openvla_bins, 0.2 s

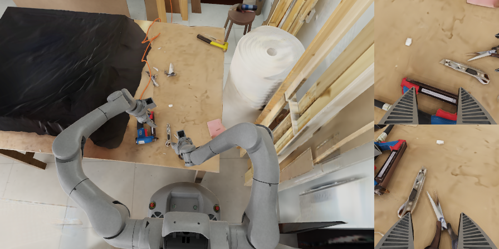R -40 101 1294, -15 -10 98, 95 -28 12, 90. L -206 -27 1288, 26 27 93, 43 83 -36, 80. Camera 1276, 2 -41 -91

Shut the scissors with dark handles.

132 131 128 121 125 121 194 127 129 128 127 128 128 172
